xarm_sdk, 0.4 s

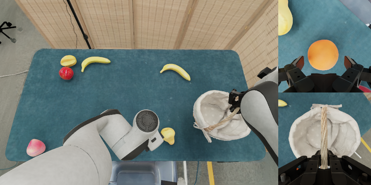R 428 -328 320, -1 -1 -100, -59 -80 2, 7. L 323 0 78, 0 2 -100, -71 70 1, 85. Camera 238 12 851, 36 4 -93, 14 -99 1
right.set_servo_cartesian([427.6, -327.9, 319.7, 179.0, 0.2, -36.5])
right.set_gripper_position(68)
left.set_servo_cartesian([322.8, -0.1, 77.7, 179.2, 0.5, -134.7])
left.set_gripper_position(849)

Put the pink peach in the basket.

right.set_servo_cartesian([380.0, -183.7, 321.2, 179.9, 0.0, -34.3])
right.set_gripper_position(0)
left.set_servo_cartesian([325.0, 106.5, 132.8, 180.2, 0.2, -113.6])
left.set_gripper_position(850)
